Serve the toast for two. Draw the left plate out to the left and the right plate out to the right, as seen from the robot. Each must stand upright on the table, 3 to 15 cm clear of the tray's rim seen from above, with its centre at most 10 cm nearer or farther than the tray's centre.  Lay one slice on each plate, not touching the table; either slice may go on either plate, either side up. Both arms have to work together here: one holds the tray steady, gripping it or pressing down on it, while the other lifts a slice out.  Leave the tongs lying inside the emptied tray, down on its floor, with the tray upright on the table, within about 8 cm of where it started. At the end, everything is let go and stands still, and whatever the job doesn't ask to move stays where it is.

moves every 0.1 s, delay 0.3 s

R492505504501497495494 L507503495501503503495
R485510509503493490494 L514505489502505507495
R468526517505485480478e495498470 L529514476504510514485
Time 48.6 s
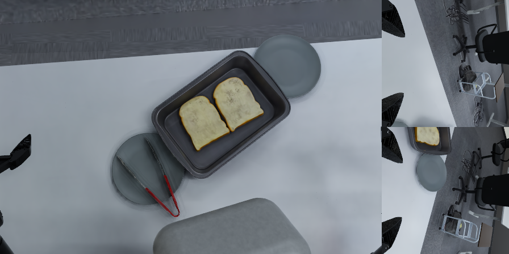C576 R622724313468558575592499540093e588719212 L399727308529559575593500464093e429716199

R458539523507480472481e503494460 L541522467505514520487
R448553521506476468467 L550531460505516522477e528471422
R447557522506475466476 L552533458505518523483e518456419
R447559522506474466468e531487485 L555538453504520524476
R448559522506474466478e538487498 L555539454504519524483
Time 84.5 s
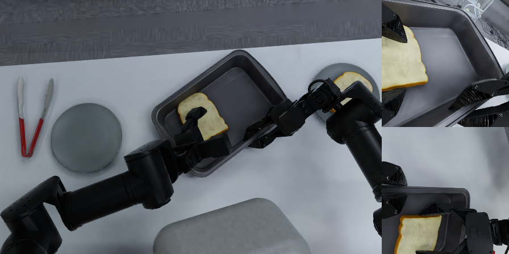C576 R541772305437571468441483579013e607700253 L518777321541572557536544418077e424707245

L494479510509498504500
L494477509510499505500
L494477508511499505500
L495476509513499505500
L494477509513499505500
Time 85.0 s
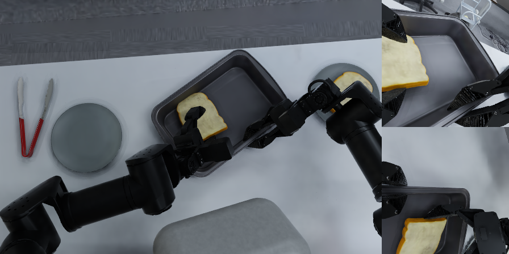C576 R541772305437571468441483579013e607700253 L516771320537569562534552422077e423707246

L493477509512499505500
L499479503510501504500
L499480502510501505500
L498491501507500504490e502503497
L499502498505501502490e500504493
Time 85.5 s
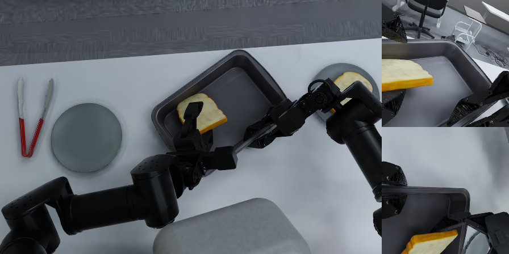C576 R541772305437571468441483579013e607700253 L514760324530558575530569434076e424707246

L498511495503501501479
L495512497504500502483
L495510498504500502475
L496511497504500502482
L498509496502500502471
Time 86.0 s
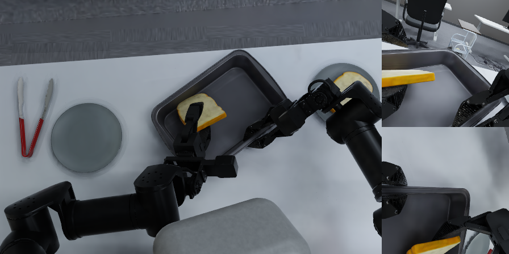C576 R541772305437571468441483579013e607700253 L512758324528550582526578443061e424707244

L500509493500500501478
L503506494500500500470
L503507494500500500479
L503503496500500500487
L501501498
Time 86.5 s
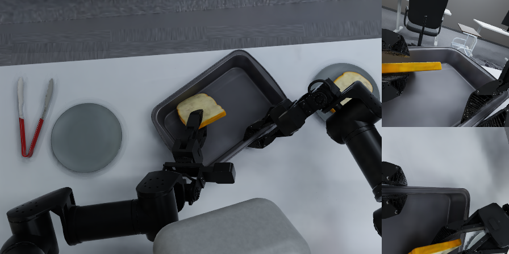C576 R541772305437571468441483579013e607700253 L511762323526547584524581447024e424708242

L501499500
hold
hold
L501491501
L500483500
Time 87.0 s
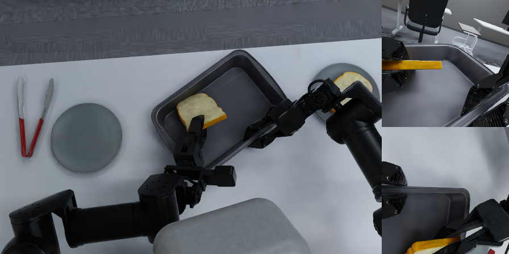C576 R541772305437571468441483579013e607700253 L511764321526548584524581446009e424709241

L501470501
L501462502
L495461501
L487465499500499499500
L463477496500495499500
L447484494501493499500
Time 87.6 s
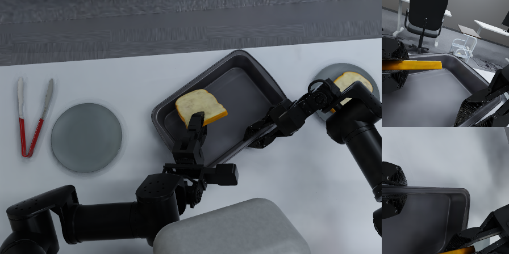C576 R541772305437571468441483579013e607700253 L511752321526548584524581447009e422707243

L434496491500491500500
L435498491499491500500e461486457
R500499500500500499514e504495503 L434502490499491500500e463482453
R500499500500500499513e504495503 L434503490499492500500
R500498501500500500536 L432506490499491501500
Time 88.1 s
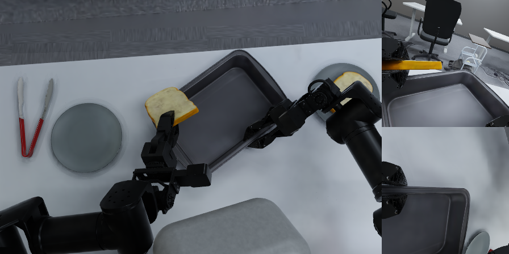C576 R541772305437571468441483579013e607700253 L488743318517547587530581450009e409701234

R498494504500501501529 L432505492500491501500
R500479503500501501520 L433509491500491500500
R502463504501500501507 L431510492500491501500e476460470
R527460505 L435514492500492502500e482464478
R549464504 L440517492500492501500
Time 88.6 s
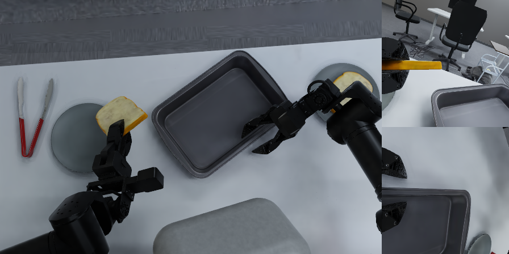C576 R541771303438571466440486579045e609698253 L456745313505547588538581455010e393688215

R565474505 L457517495499494501500
R565480505 L472514497499496501500
R549487505 L489507498
R532491506 L496503499
R512495504e506489504
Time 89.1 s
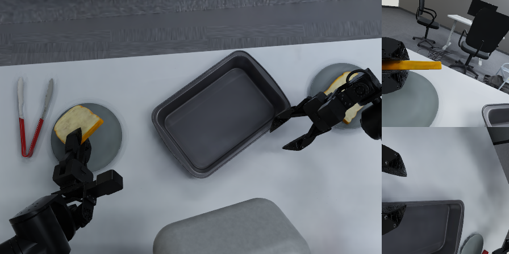C576 R562756304438571465439485578049e620691250 L430752309493547588543581460010e385673206

R503496505e505491503
R499497503
R498497503
R498496503
R498496503
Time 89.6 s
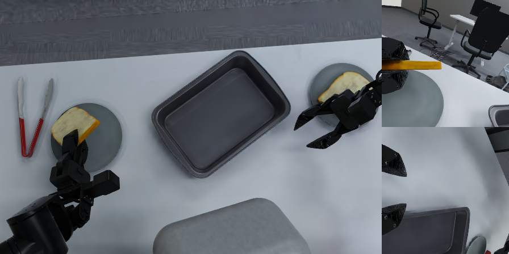C576 R574754305438571466440485578049e623687250 L428753309492547588543581460010e385673206

R499497503
R499499501
hold
hold
hold
